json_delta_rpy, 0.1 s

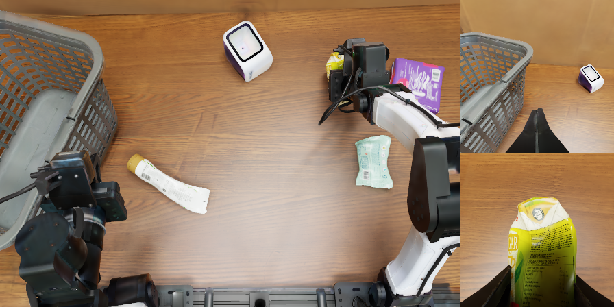R 500 -205 75, 63 6 -77, 9 -100 -1, 45. L 209 270 343, 95 9 -31, 9 -100 0, 0. Camera 19 47 907, 34 2 -94, -1 -100 -3

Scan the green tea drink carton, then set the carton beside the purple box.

{"right": {"position": {"x": -5.7, "y": -10.4, "z": -5.6}, "rotation": {"roll": 0.0, "pitch": 0.2, "yaw": -0.9}, "grip": 0.43}}
